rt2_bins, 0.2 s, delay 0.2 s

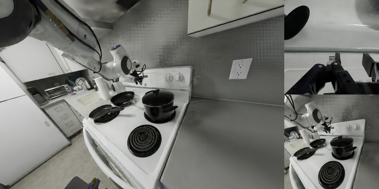R 780 47 196, 56 1 -83, 13 99 10, 41. Camera 160 -277 401, 81 42 -41, 36 -91 -21

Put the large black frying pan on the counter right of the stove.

0 121 140 117 137 141 138 136
